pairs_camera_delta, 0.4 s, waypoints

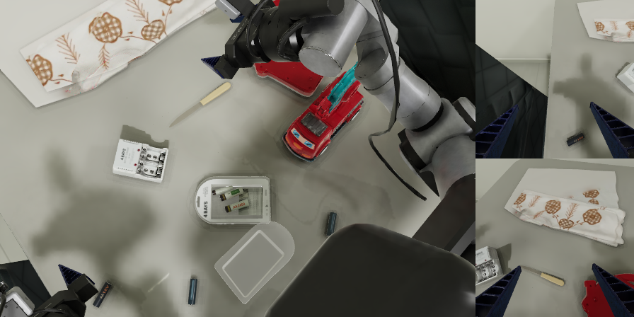R -34 -221 982, -67 -15 72, 51 -80 30, 101. L -332 214 866, -53 -42 73, 76 -61 21, 103. Camera 1081, 0 -28 -96

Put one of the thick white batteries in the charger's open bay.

R: position x=+15 y=+140 z=+25 rotation rx=-19.1 ry=+17.4 rz=+8.7 grip=-20
